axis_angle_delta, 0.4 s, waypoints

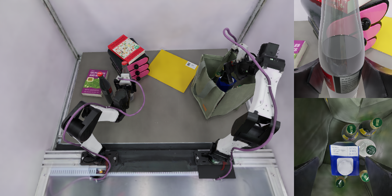R 348 -367 262, 60 38 -71, 50 -86 -4, 86. L 410 160 151, 100 0 0, 0 -100 -2, 58. Camera -172 13 959, 49 3 -87, 0 -100 -4

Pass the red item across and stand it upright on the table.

right position: 0.2 -0.5 -4.8; rotation: -0.42 -0.59 -0.69 1.8
left position: 0.0 -0.1 -1.5; rotation: -0.47 0.88 0.00 1.0; gripper: 1.8
